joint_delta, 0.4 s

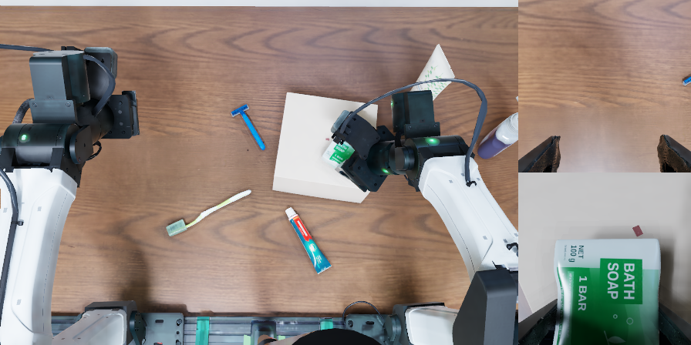R joints 6 85 54 -38 -23 -45, 316 -159 117, 30 41 -86, 81 -58 1, 53. L joints 0 75 72 -46 2 1, 357 251 253, 64 -1 -77, 0 -100 1, 61. Camera 19 13 895, 33 0 -94, 1 -100 0

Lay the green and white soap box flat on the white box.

R502502495505506505494 L500500500500500500499
